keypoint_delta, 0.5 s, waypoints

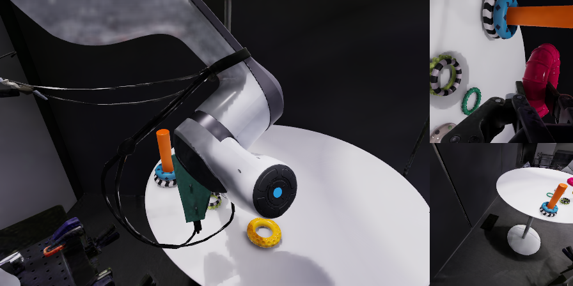R -30 336 497, -31 45 84, -18 -89 41, 28. Camera 494, -1 48 88, 100 2 0

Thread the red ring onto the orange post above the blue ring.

R397430570494462518506510493
